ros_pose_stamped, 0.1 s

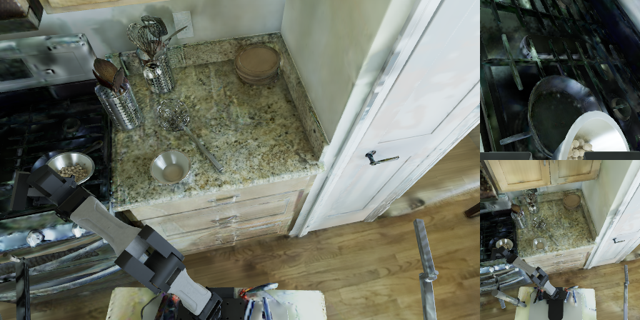R 331 439 148, 48 73 -48, 83 -21 52, 5. Camera -88 -86 966, 52 -1 -86, -2 -100 0
pose: {position: {x: 0.3306, y: 0.4394, z: 0.1481}, orientation: {x: -0.594, y: -0.622, z: -0.503, w: 0.090}}
gripper: {position: 0.0049}

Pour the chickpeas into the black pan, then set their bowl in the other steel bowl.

pose: {position: {x: 0.3200, y: 0.4821, z: 0.1601}, orientation: {x: -0.591, y: -0.611, z: -0.498, w: 0.171}}
gripper: {position: 0.0000}
